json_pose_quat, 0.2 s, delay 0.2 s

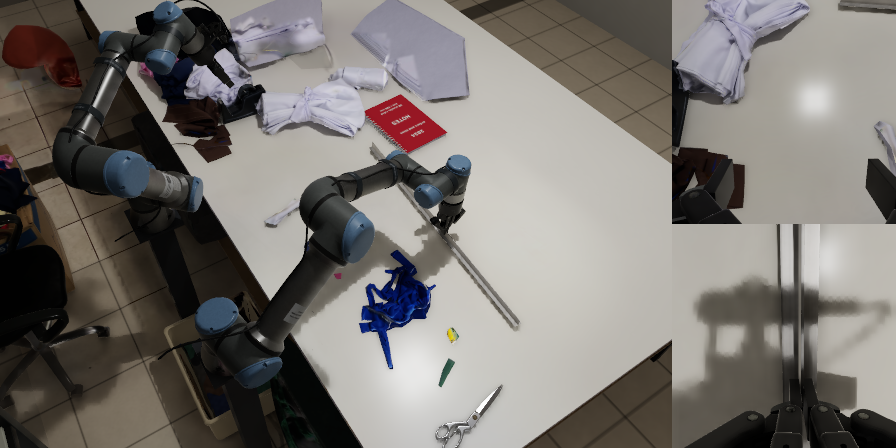R 816 -292 39, 0 -1 -100, 100 -7 0, 4. L 371 363 418, 46 -2 -89, 0 -100 2, 88. Camera -142 -1137 1566, 33 54 -77, 85 -53 0
{"right": {"position": [0.816, -0.292, 0.039], "rotation": [0.001, 0.731, 0.682, -0.003], "gripper": 0.004}, "left": {"position": [0.371, 0.363, 0.418], "rotation": [0.009, 0.972, 0.001, 0.234], "gripper": 0.088}}

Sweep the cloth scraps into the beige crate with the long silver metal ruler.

{"right": {"position": [0.784, -0.414, 0.058], "rotation": [0.005, 0.728, 0.686, -0.007], "gripper": 0.000}}
